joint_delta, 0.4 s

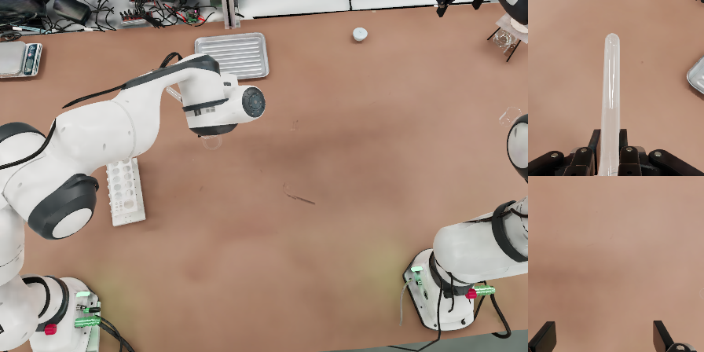R joints -2 1 0 -91 0 90 -11, 549 -545 452, -3 0 -100, 17 -99 -1, 88. L joints -59 32 7 -99 41 116 -122, 511 122 151, 44 46 -77, 73 -69 0, 18. Camera -163 -25 1223, 39 -3 -92, -8 -100 -1

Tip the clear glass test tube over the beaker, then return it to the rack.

L441561527531579436424482
